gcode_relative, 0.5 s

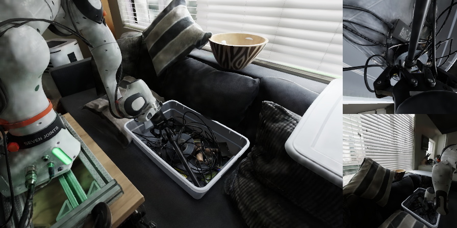R 450 -35 -220, 19 -42 -89, 84 -39 37, 56. Camera 37 -534 441, 52 59 -62, 72 -69 -6

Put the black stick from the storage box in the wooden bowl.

G91 G1 X-0.1 Y0.3 Z0.4 A-0.2 B0.0 C0.1 S54.7
